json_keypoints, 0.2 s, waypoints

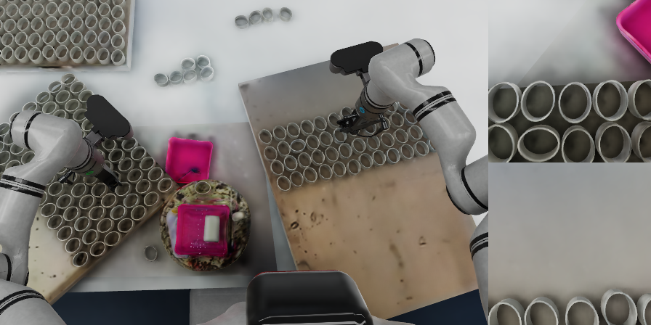R 421 -192 49, 1 0 -100, 22 -98 0, 0. L 330 342 48, 0 -1 -100, -77 -63 0, 0. Camera 125 62 973, 24 -1 -97, -4 -100 0
{"right": {"points": [420.2, -192.6, 168.7, 418.9, -182.7, 48.7, 423.2, -202.3, 48.7]}, "left": {"points": [329.9, 342.6, 167.9, 322.5, 335.4, 48.0, 337.9, 348.1, 47.9]}}

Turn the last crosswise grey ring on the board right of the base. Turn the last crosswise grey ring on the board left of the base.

{"right": {"points": [420.0, -193.0, 187.5, 418.4, -183.2, 67.5, 422.8, -202.7, 67.5]}, "left": {"points": [329.6, 342.5, 187.0, 322.3, 335.4, 67.0, 337.7, 348.2, 67.0]}}
